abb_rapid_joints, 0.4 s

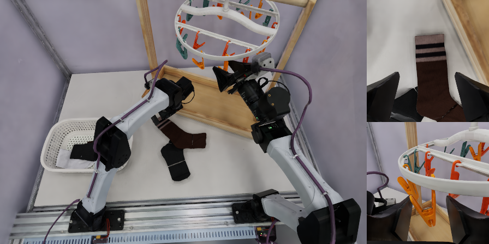R joints 13 63 51 31 -16 6, 360 -167 411, 82 47 33, 51 -86 -1, 51. L joints -42 132 124 -76 -36 -76, 395 48 111, 47 37 -80, 60 -80 -2, 85. Camera -126 -29 888, 52 -1 -85, -5 -100 -2
T_ROB_R: MoveAbsJ [13.2,62.7,51.2,30.7,-15.8,6.4], vmax, fine, tool0;
T_ROB_R: g_MoveTo 51.1;
T_ROB_L: MoveAbsJ [-41.8,132.0,124.4,-76.3,-35.6,-76.3], vmax, fine, tool0;
T_ROB_L: g_MoveTo 84.8;

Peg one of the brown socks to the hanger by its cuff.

T_ROB_R: MoveAbsJ [13.2,62.7,51.3,30.7,-15.8,6.4], vmax, fine, tool0;
T_ROB_R: g_MoveTo 54.1;
T_ROB_L: MoveAbsJ [-35.0,137.0,128.2,-75.2,-23.9,-73.2], vmax, fine, tool0;
T_ROB_L: g_MoveTo 85.4;
